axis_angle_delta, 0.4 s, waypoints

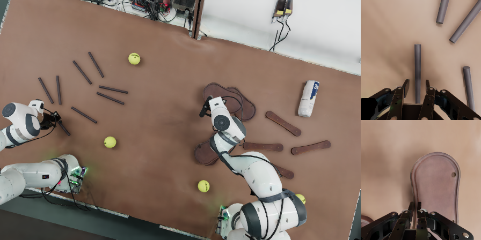R 573 -243 102, 32 -4 -95, 94 -14 32, 9. L 225 648 40, -9 -15 -98, 83 -55 0, 36. Camera 367 -64 1436, 6 1 -100, 28 -96 1

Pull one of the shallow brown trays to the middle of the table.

right position: -0.9 14.4 -1.2; rotation: -0.06 0.23 0.97 4.9; gripper: 0.0
left position: 0.3 0.5 -2.0; rotation: -0.73 0.42 -0.55 0.2; gripper: 3.6
